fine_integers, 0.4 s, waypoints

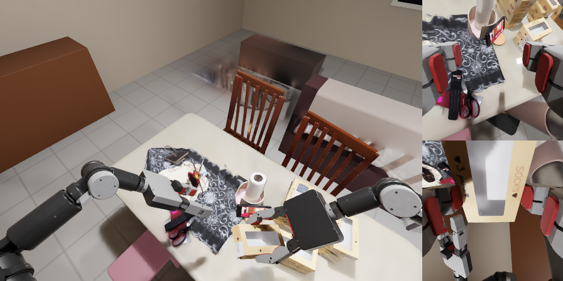R 283 -155 304, -8 68 -73, -99 -12 0, 88. L 431 38 284, 15 -64 -75, -83 -49 25, 106. Base. Camera 80 -1 1048, 66 0 -75, 0 -100 0
28346,-15476,30371,-18956,16815,7547,8829,43056,3763,28416,22450,-11455,6177,10600,0,0,0

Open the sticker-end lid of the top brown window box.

28351,-15496,30382,-18951,16801,7522,8719,30444,-2993,32324,18239,-14938,4497,10600,-4,-1,-4
